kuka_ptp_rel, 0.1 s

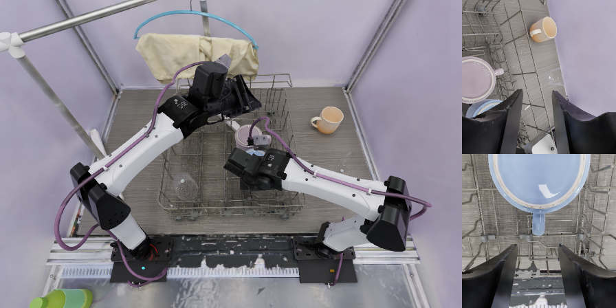R joints 61 84 71 -62 29 57, 186 -78 152, 52 -2 -85, 0 -100 3, 50. L joints -43 98 101 -28 2 -48, 355 -63 330, 65 -64 -42, -24 -69 68, 37. Camera -112 -6 856, 50 1 -87, -1 -100 -1

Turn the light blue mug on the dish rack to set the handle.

R: PTP_REL {A1 -0.92, A2 0.56, A3 -0.96, A4 1.69, A5 -0.50, A6 -0.96}
R: GRIP(50.3)
L: GRIP(36.8)
